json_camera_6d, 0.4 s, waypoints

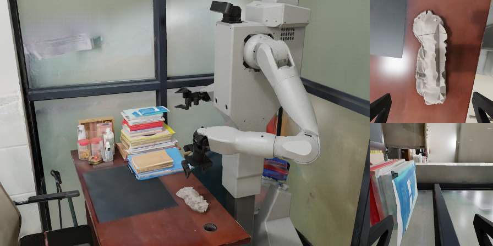R -52 -145 2404, -85 17 -50, 1 -94 -34, 90. L 48 237 1804, -13 83 55, 87 -16 46, 89. Camera 1004, 0 -94 -34
{"right": {"position": [-0.052, -0.145, 2.404], "rotation": [0.530, 0.295, -0.795, 0.010, -0.940, -0.342], "gripper": 0.090}, "left": {"position": [0.048, 0.237, 1.804], "rotation": [-0.469, -0.537, 0.701, 0.873, -0.164, 0.458], "gripper": 0.089}}

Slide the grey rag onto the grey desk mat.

{"right": {"position": [-0.052, -0.148, 2.405], "rotation": [0.533, 0.293, -0.794, 0.002, -0.939, -0.345], "gripper": 0.090}, "left": {"position": [0.046, 0.238, 1.801], "rotation": [-0.476, -0.535, 0.698, 0.868, -0.160, 0.470], "gripper": 0.090}}
